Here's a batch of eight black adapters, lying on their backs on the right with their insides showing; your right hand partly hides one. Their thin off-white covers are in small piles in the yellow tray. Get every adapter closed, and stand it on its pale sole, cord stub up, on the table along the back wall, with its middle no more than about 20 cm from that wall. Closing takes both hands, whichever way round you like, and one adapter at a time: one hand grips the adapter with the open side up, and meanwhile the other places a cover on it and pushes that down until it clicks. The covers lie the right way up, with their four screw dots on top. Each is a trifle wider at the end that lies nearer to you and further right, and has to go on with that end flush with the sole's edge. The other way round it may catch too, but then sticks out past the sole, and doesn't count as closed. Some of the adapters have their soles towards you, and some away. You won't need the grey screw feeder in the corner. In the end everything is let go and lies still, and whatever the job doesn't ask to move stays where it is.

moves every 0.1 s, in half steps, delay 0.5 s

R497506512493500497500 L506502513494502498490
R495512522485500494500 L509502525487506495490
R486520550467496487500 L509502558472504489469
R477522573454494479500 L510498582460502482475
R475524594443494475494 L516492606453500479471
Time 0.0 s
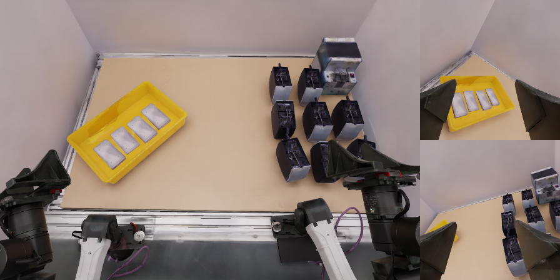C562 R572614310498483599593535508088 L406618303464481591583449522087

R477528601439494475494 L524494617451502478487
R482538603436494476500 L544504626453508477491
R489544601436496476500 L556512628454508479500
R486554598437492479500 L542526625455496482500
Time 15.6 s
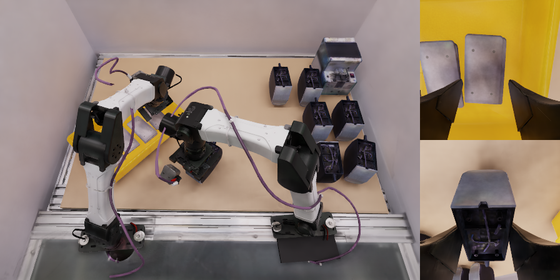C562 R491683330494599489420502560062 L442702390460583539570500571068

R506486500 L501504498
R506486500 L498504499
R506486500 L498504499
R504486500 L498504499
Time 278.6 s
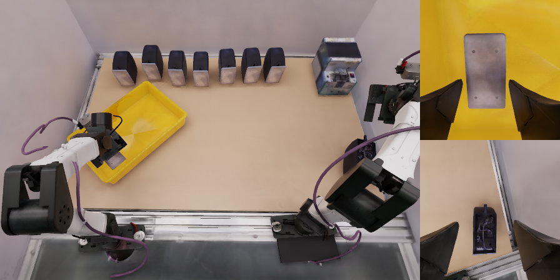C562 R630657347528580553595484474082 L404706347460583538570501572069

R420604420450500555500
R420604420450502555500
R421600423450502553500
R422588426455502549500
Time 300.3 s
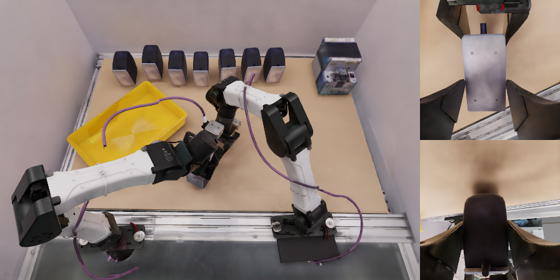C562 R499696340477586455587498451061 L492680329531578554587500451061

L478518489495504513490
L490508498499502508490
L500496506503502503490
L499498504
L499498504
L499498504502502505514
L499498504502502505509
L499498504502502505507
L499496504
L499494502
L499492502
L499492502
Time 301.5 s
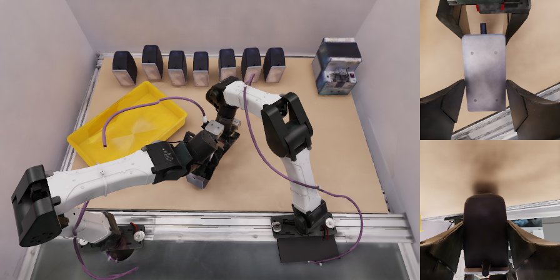C562 R499696340477586455588499452061 L491681329530578554587501450070

L501492503
L501492503
L501494503
hold
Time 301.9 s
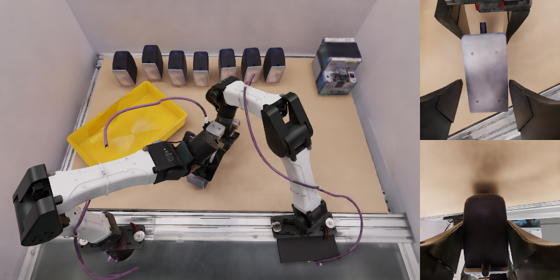C562 R499696340476586455588500453061 L491681329530579554586502449069

hold
hold
L498498499
L496496499
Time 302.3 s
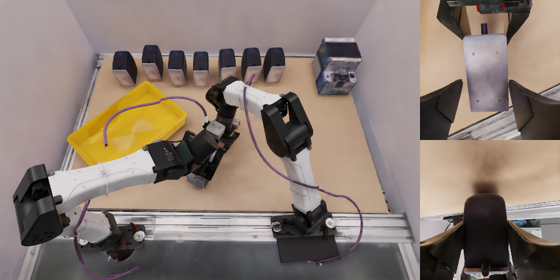C562 R499696340476586455588500453061 L491680329529579554586503449069

L493490495499500504500
L488484493
R500466485497504497490 L466466488496502505500
R500432472495506496490 L444456484495504507500
R515396480517502485490 L406440477494504504500
R529360488538498476490 L377426474
R550336514563492467490 L375426458496502499500
R573326534578488462490 L384440440494502498500
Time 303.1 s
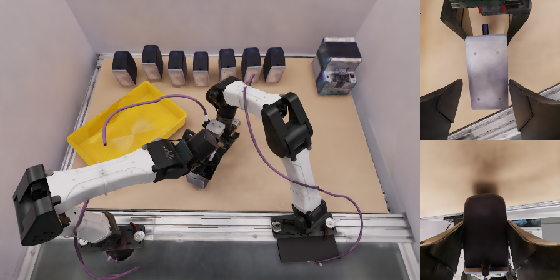C562 R499696340476586455588499452061 L491679329528579554586504450069

R590334549584490458490 L427466436494506500500
R600348557585490455490 L460484443492508499500
R600350562588492453490 L485500462492508499500
R595342570591492455490 L497506475494506500500
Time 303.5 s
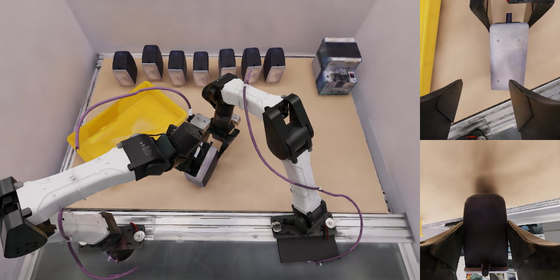C562 R499691342484593466587497451061 L478669329526579556588505452069

R590326577601494459490 L503504482494506498500
R589308585608494462490 L506504485495506496500
R585294588613496466490 L505502487496504494500
R581280593618496470490 L507502488496504494500
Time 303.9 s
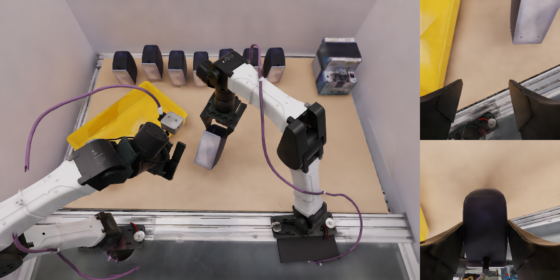C562 R507670353505599510590500455061 L465660322527577557588505452069

R577282604615494482490 L507502488496504494500
R573286613610492488490 L506504490497504497500
R593314628595486493490 L505506493
R610334646584482495490 L503506497
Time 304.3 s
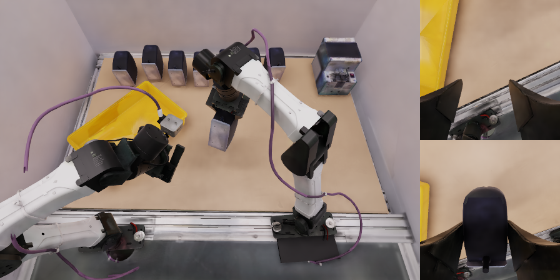C562 R514657361518590540591500459061 L465660321526578557587505452069

R633352662576482494490 L501508498
R636354660572476492490 L500506500
R625350656571472490490 L500506500
R614340650574466489490 L499504502
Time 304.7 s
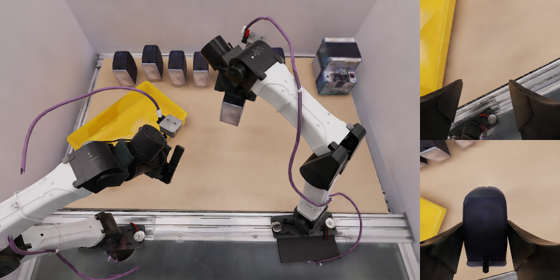C562 R520640370516570570595507471061 L465660320529578556587503450069

R611334648574466489490
R610340656572466486490
R611346663571466483490
R613342664572466482490
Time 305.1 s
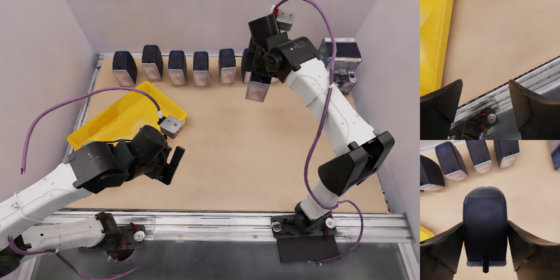C562 R542638389513562577598505479061 L465660320530578555586503450069

R614320662580468478490
R615298659588470475490
R599296639597476472490
R583306615603482470490
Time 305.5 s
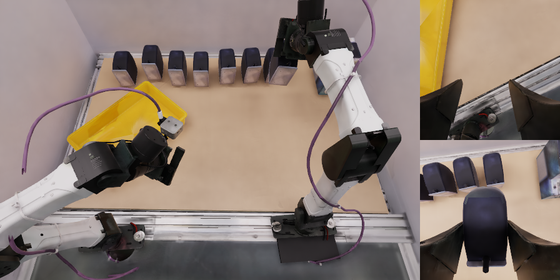C562 R562637405503560580600505492061 L465661319529578555586503450069

R552352575597486472490
R528388554595488474490
R514426536587490477490
R506428517584492478490
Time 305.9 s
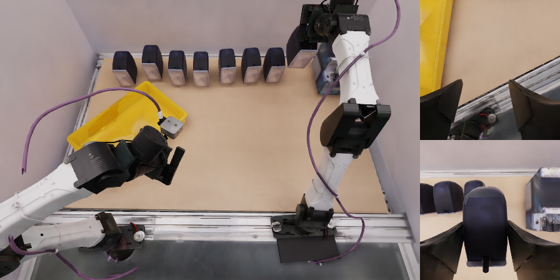C562 R581639427495554584600505503061 L465660320529578555586503450069

R506392517587494477490
R506358528592496475490
R508318538594496475490
R511302543591498476490
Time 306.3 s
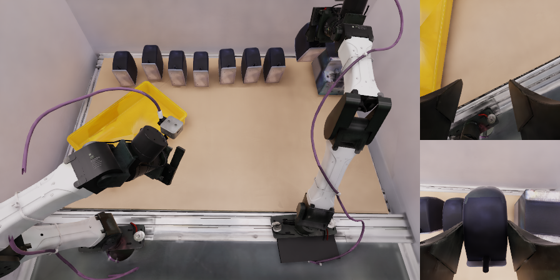C562 R591656436492549587600504507061 L466660320530578555586503450069

R510282545587498477490
R513274544583498477490
R513274542578500478490
R512274539578500478490
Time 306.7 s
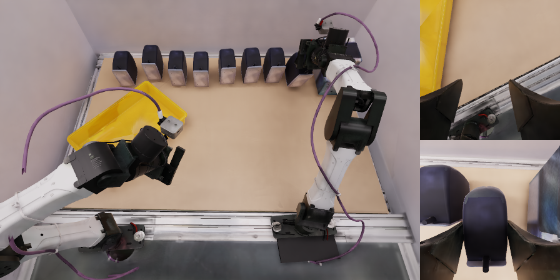C562 R589677432489554584599506509061 L466660320530578555586503450069

R512274539578500478490
R512274539578500478490
R512278539575500479490
R511286537572500482490
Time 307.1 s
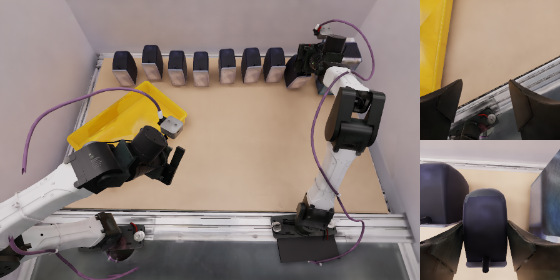C562 R589679433489549586599505510061 L466660320530578555586503450069

R511306537567500484490
R510338534559502487490
R510376534549502490490
R510412534540502492490
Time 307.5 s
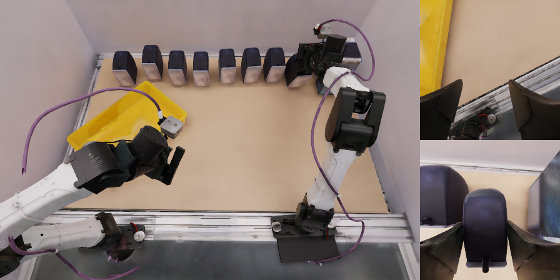C562 R589676433489546588599503511061 L466660320530578555586503450069

R510440530531502493490
R508452527526502495490
R507456525524502494490
R506460522521502496490
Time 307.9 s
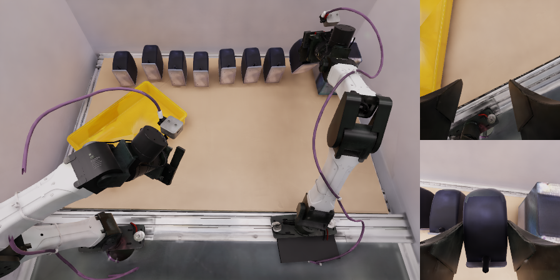C562 R590659435490531594599497511061 L466660320530578555586503450069

R505468519519500497490
R504474517514500497490
R503480514512500498490
R504484512510500497490
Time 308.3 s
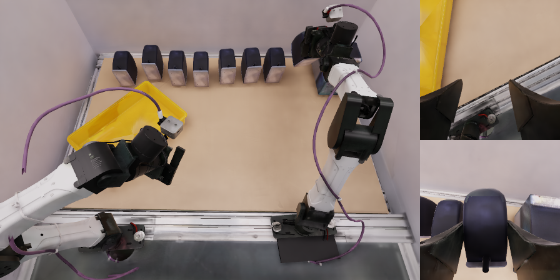C562 R590656436491527596599495511061 L466660320530578555586503450069

R502484512510500497490
R502484512510500497490
R502486512509500499490
R502486512509500499490
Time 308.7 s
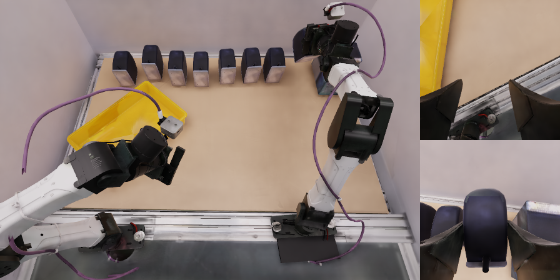C562 R590653437492523597599494510061 L466660320530578555586503450069

R501486509509500499490
R501482507509500499490
R501476507510500497490
R501502503497500501490
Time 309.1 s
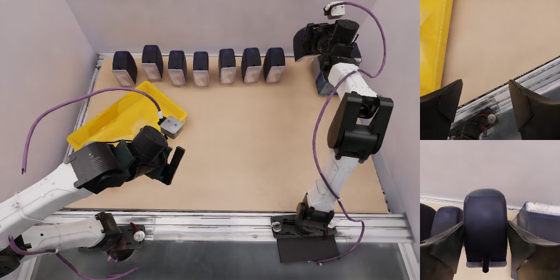C562 R590653437492523597599493510061 L466660320530578555586503450069

R500528500486502503490
R499564504467502506490
R499600504451504508490
R497610512451502508490
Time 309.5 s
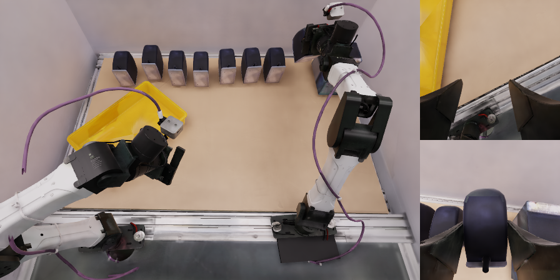C562 R591654438492523597599494510061 L466660320530578555586503450069

R497612512457502506490
R496596505472502506490
R492574503486500503490
R490556498493498501490
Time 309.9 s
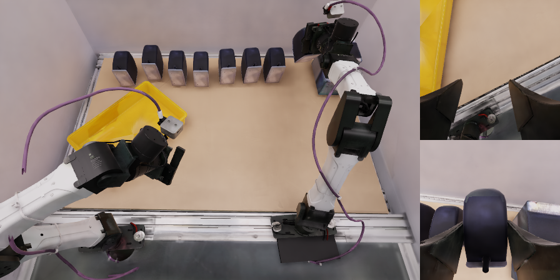C562 R591656440491529595599495510061 L466660320530578555586503450069

R488548497
R487552495
R486562492495498502490
R484572485488498504490
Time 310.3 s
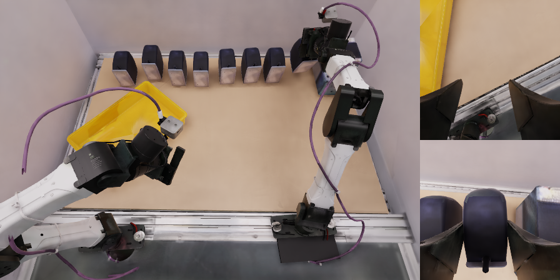C562 R593670443493544590600499508061 L466660320530578555586503450069

R484572481485498505490
R484600465474498507490
R482630449462500508490
R482642443456500508523
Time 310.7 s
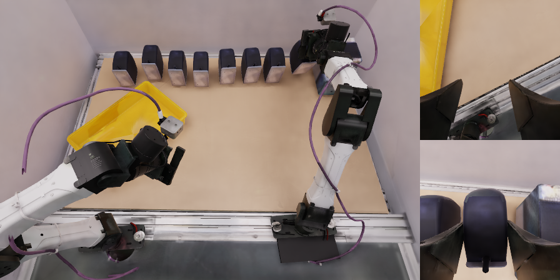C562 R593671444494542591600498508061 L466660320530578555586503450069

R480650438453500509523
R480640438453500509521
R477662424444498512500
R475658417441498513500
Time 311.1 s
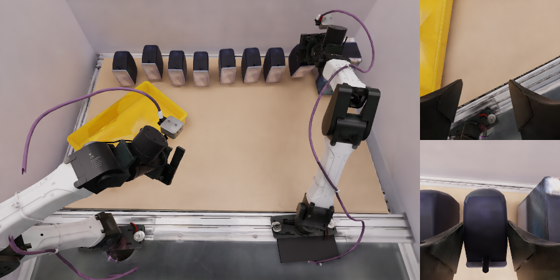C562 R593676443493545589600499508061 L466660320530578555586503450069

R476646415444498512500
R478612409448498511500
R479580403452496511500
R481540387459496511500
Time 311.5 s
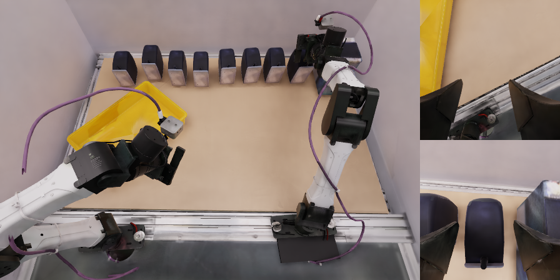C562 R594675444494541591600498507083 L466660320530578555586503450069

R481516371461494510500
R485514350459494510500
R493522340458496509500
R501558332451498510500
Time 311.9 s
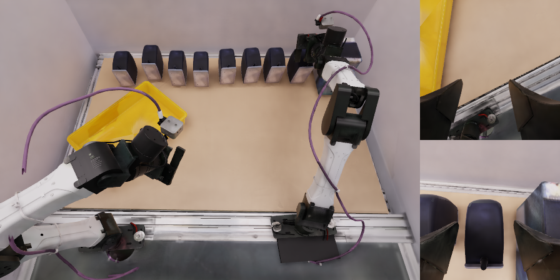C562 R593672444494539592600497508083 L466660320530578555586503450069

R502588335444498512500
R498632361438498516500
R498664387432500518500
R494696420428500518500
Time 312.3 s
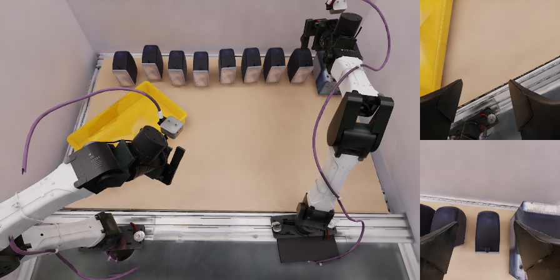C562 R592643434493524597599493509083 L466660320530578555586503450069

R492718441425500521500
R490722451425500521500
R490718451427500520500
R489714452427500520500
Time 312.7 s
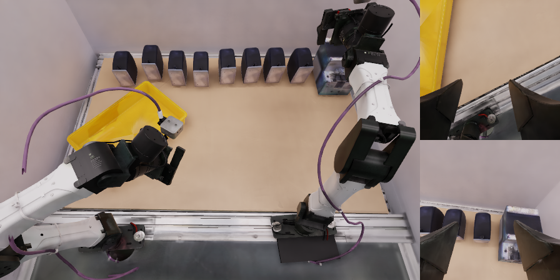C562 R595624418494514599599488507083 L466660320530578555586503450069

R491712453427500520500
R491698453432500520500
R491674458439500517500
R492648460446500515500
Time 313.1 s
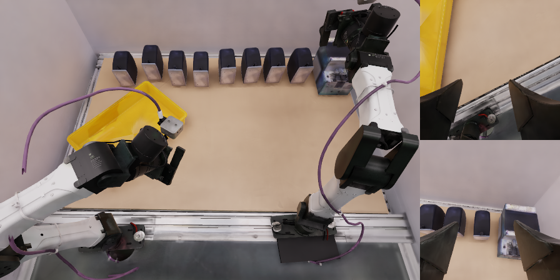C562 R595625417494515599599489507083 L466660320530578555586503450069

R492612467456500513500
R491572468468500509500
R492544473478500506500
R492530477483500504500
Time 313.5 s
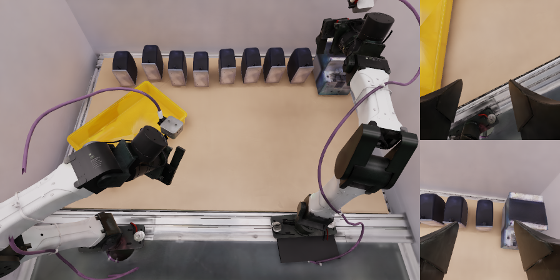C562 R594637415494527596599493509083 L466660320530578555586503450069

R494520483488500504500
R494510487492498503500
R497502492
R498496495
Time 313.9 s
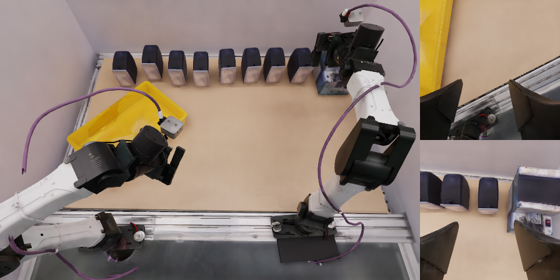C562 R594648413493539592600498509083 L466660320530578555586503450069

R500492500
R502490501
R501490503
R501490503
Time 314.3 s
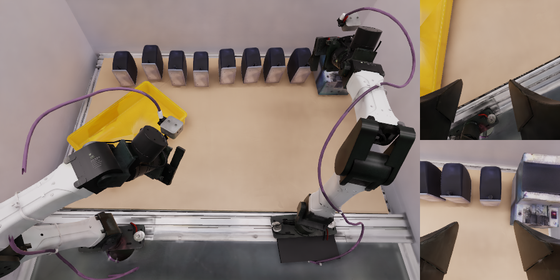C562 R593652410492545589600500509083 L466660320530578555586503450069

R501490503
R501490503
R501490503
R501490503
R501490503
R501490503
R501490503
R501490503
R499490502
R499492502
R499492502
R500492500
R500494500
R500494500
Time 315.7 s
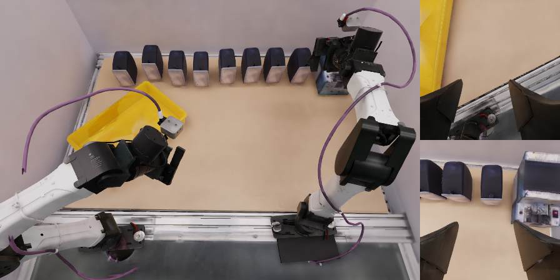C562 R593652410491545589599501510083 L466660320530578555586503450069

done
